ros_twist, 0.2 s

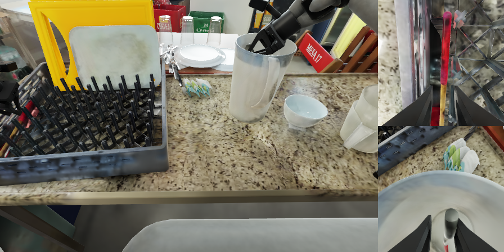R 598 -125 208, 20 61 -76, 89 -44 -12, 24. L 480 565 89, 19 11 -98, 13 -99 -9, 24. Base. Camera 63 60 447, 71 -1 -71, -1 -100 1

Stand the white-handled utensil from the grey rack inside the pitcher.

right_twist: {linear: {x: 0.002, y: -0.004, z: -0.024}, angular: {x: 0.00, y: 0.00, z: 0.00}}
right_gripper: {position: 0.037}
left_twist: {linear: {x: 0.000, y: 0.000, z: 0.000}, angular: {x: 0.00, y: 0.00, z: 0.00}}
left_gripper: {position: 0.024}
cmd_vel: {linear: {x: 0.000, y: 0.000}, angular: {z: 0.00}}
